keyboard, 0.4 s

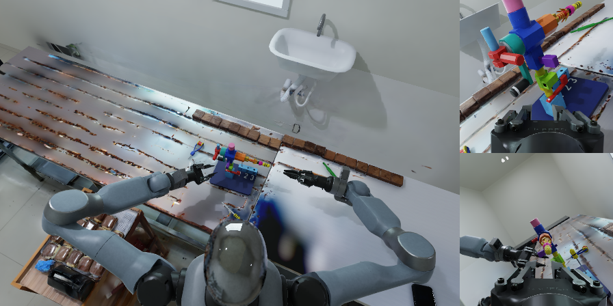R 258 1030 605, -95 1 31, 26 55 79, 24. L -54 1122 669, 72 46 52, 38 36 -85, 33. Camera 1229, 1 83 56, 100 -2 0

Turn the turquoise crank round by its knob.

L> a18 r19 w10 i4 e15 j6
